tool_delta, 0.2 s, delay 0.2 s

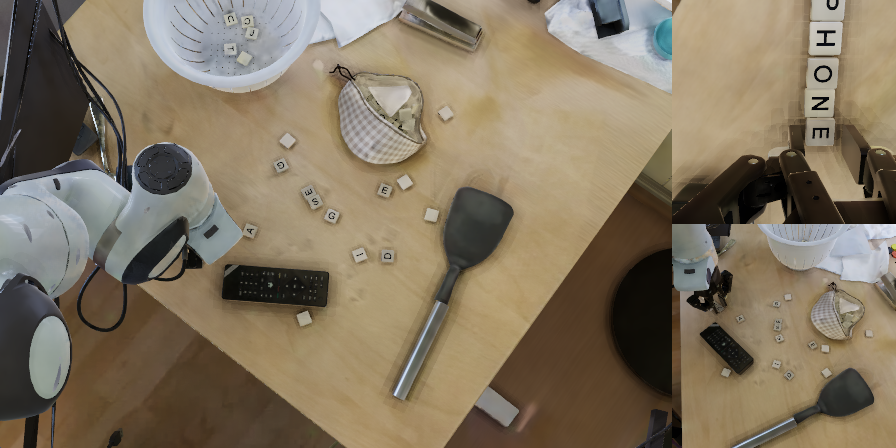R -210 1402 351, 0 100 0, 2 0 100, 31. Camera 1421, 0 97 26, 100 0 0

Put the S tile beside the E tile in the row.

R496500474500500499501
